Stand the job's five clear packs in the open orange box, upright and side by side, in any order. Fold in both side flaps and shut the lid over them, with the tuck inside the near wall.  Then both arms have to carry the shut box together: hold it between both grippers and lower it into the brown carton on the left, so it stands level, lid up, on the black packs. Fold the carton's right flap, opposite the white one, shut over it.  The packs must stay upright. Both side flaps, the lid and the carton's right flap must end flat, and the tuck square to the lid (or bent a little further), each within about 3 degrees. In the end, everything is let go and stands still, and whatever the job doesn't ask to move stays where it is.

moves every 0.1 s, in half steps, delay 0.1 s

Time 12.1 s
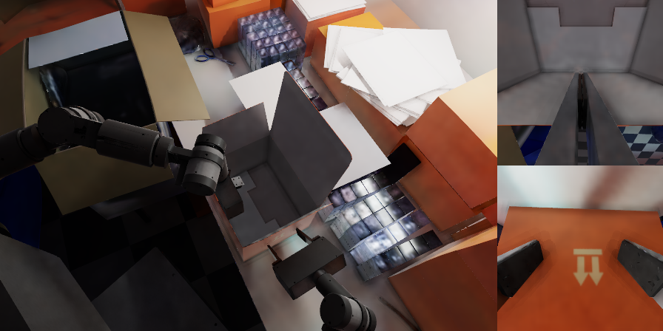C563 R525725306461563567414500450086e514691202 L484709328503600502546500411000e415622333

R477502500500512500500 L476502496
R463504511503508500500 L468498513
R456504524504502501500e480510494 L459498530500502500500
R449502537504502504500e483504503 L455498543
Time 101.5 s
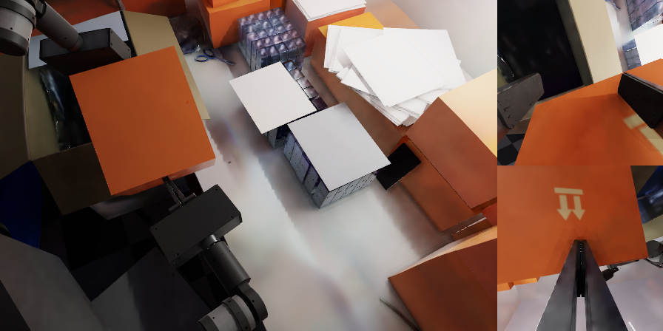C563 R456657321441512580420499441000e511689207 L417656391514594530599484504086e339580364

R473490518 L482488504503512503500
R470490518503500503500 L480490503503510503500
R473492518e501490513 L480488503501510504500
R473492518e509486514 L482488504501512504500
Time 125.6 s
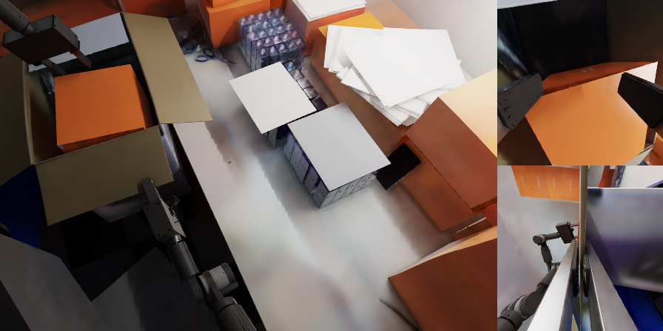C563 R434692337453487587500599514003e511677222 L368683426524596515596474514085e304627370

hold
hold
hold
hold
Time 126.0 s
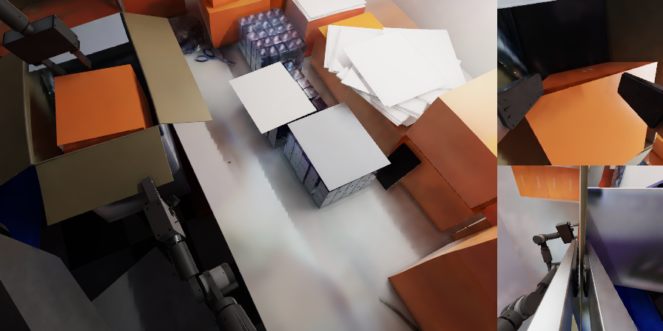C563 R434692337453487587500599514003e511677222 L368683426524596515596474514085e304627370

hold
hold
hold
hold
L494468506499500501474
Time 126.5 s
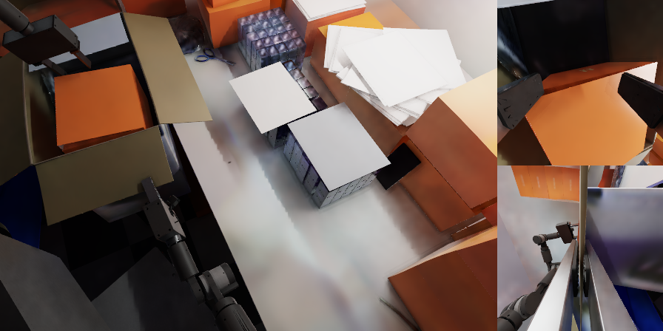C563 R434692337453487587500599514003e511677222 L368683426524596515596474514085e304627370

L492436511499500501474
L496448484494496506470
L497470455490490510475
L498488428486486514473
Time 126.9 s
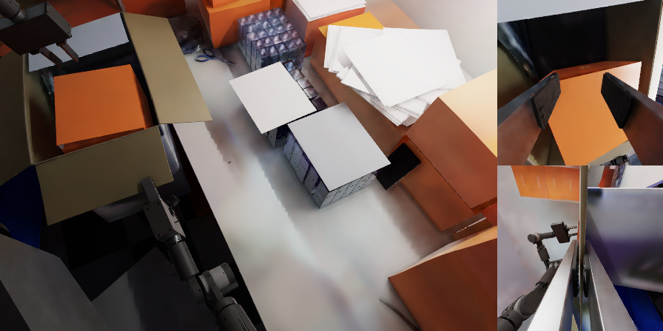C563 R434692337453487587500599514003e511677222 L367674424520597511596478519043e307623372

L500502409482482516478
L503510412482482516481
L501514419484484516486
L501532450492492509491
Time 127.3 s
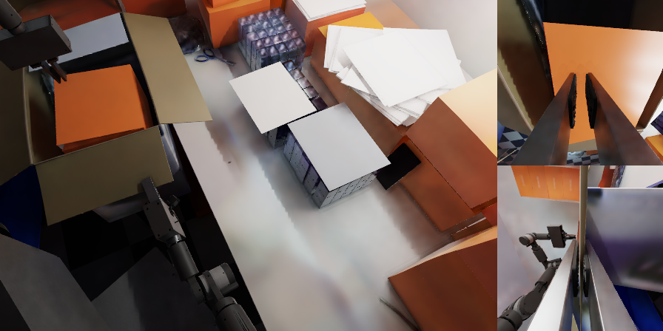C563 R434692337453487587500599514003e511677222 L368674405508600500593492535007e308622372

L503548480497500503495
L501548493
L499542499
L499526501
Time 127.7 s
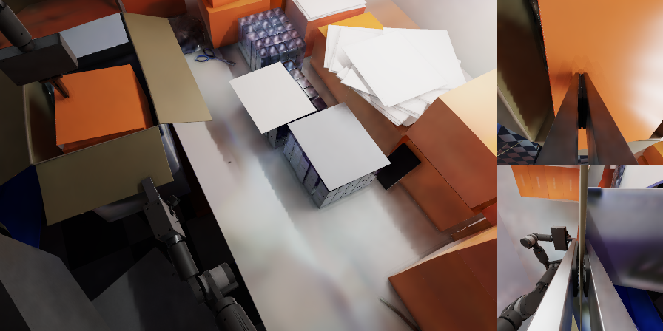C563 R434692337453487587500599514003e511677222 L369683400506600498593495536000e307624372

L500514500
L500508500
L499506501
hold
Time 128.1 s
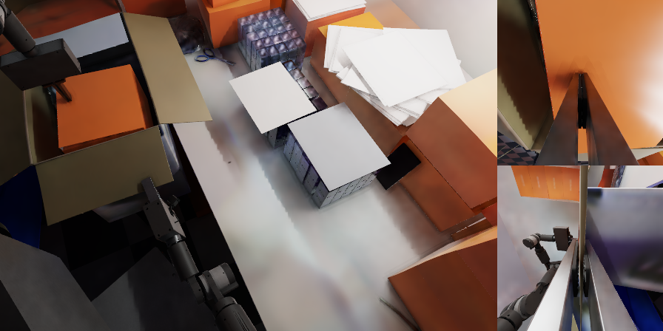C563 R434692337453487587500599514003e511677222 L369686400506600498593495536000e307625372

hold
L503478500
L506458503
R501496499497498500528 L523430503503500494500
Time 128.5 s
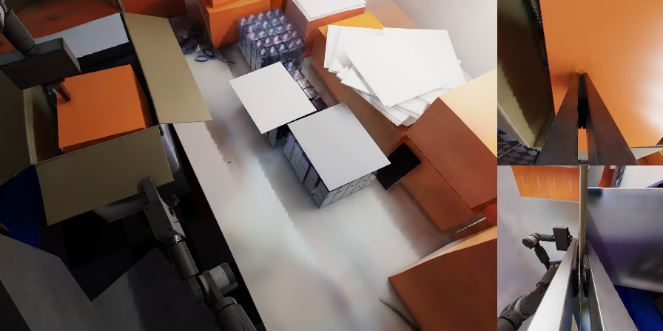C563 R434692337453487587500599514003e511677222 L369684400505600498593496536000e307623372

R501492499497498500528 L535408501504500490500
R503486497500500500510 L541400501504500490500
R504482493 L544398501504500490500
R504488496 L544396501506500489500
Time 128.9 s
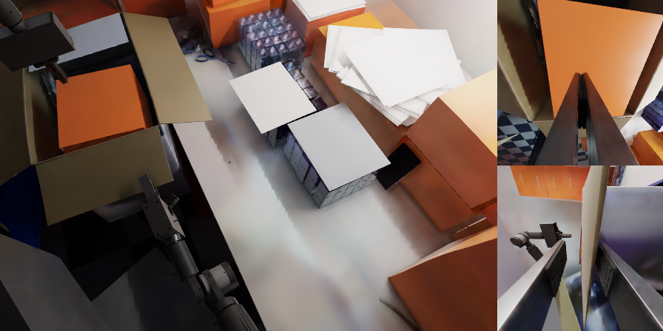C563 R434689336452488587499599513030e512676222 L376664400512599500592489537000e313616374

L544396501506500489500
L525442500503500494500
L506488500
hold
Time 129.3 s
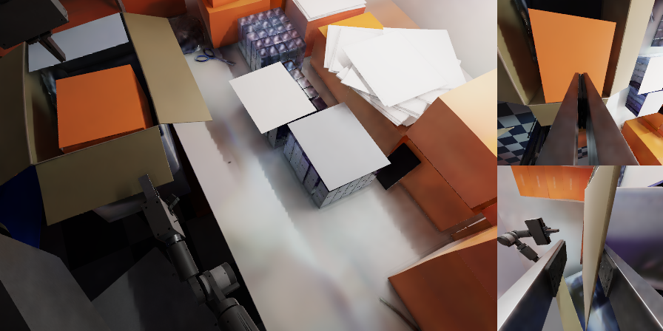C563 R434688336452488587499599513030e513676221 L383648400518598503591482536000e318608374

hold
L479546501499502504500
L456592502496502510500
L448604499494500511500
L449604500496500513500
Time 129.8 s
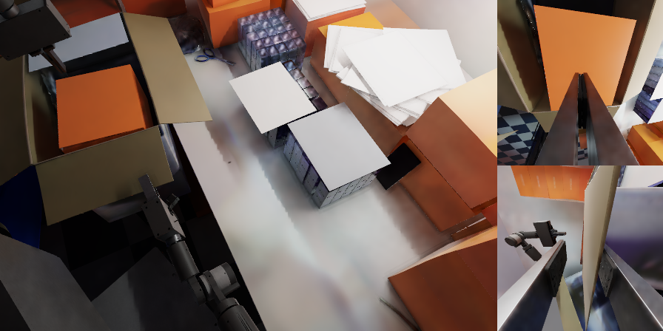C563 R434688336452488587499599513030e513676221 L377660400514599501592487536000e314614374

L455600500496500513500
L460594500496500510500
L477578500
L496566499
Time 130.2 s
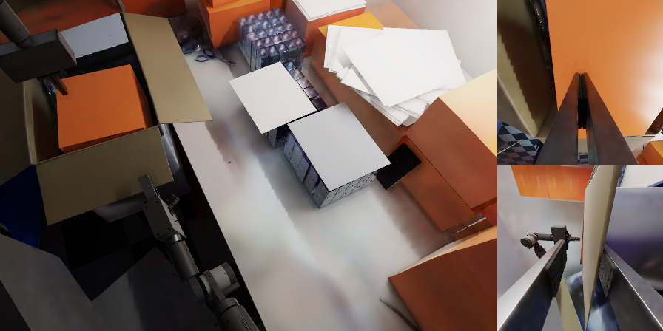C563 R434688336452488587499599513030e513676221 L368681400506600498593495537000e308623373

L500542500
L499524499
L500514500
L500508500
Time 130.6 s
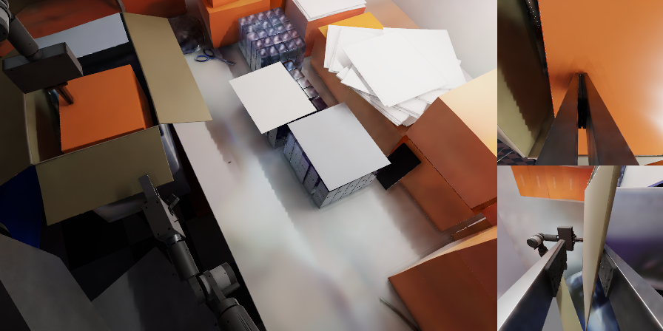C563 R434688336452488587499599513030e513676221 L368689400505600498593496537000e306626372

L500504500
hold
L501480501
L504458501
L521428501503500494500
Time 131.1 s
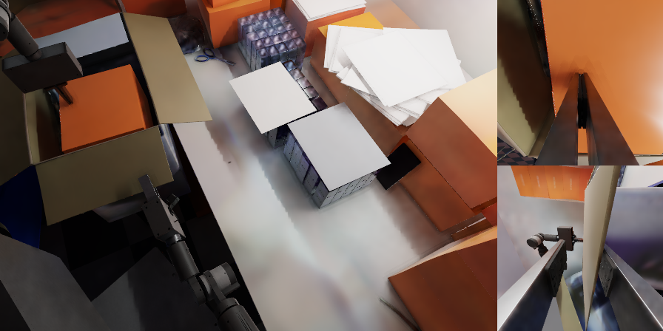C563 R434688336452488587499599513030e513676221 L368687400505600498593496537000e307625372

L535404501504500490500
L541396501504500487500
L544394501506500489500
L544392501504500490500
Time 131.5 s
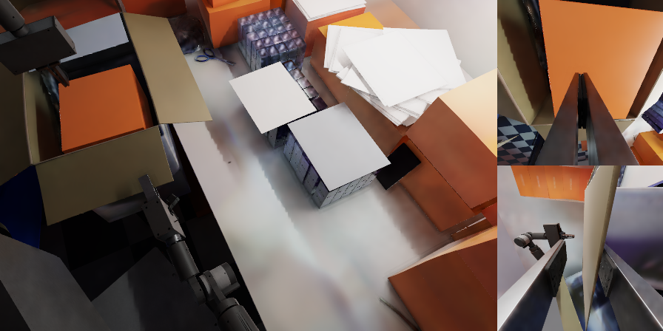C563 R434688336452488587499599513030e513676221 L376667400512599500592489537000e311617374

L542392503504500490500
L524440501503500494500
L506486500
hold
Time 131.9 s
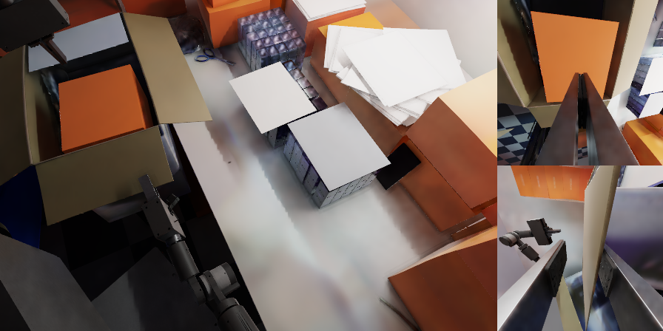C563 R434688336452488587499599513030e514676221 L383650401518598503591482536000e317608374

hold
R501468499494498497500 L514488463
R503436494490498496500 L528474426
R501426501487500496500 L532468416
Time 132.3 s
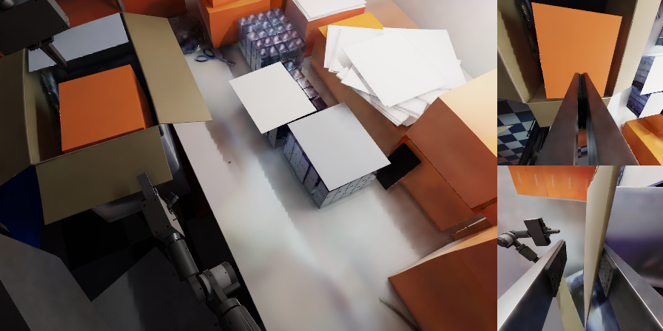C563 R434684336451492587501599510030e515675221 L384649395517598502591483538000e318607374

R499428510484500496500 L531470415
R490428516484500499500 L531470415
R486424523482500499500e538366575 L532470416
R485428533483502494500e519368572 L532476416
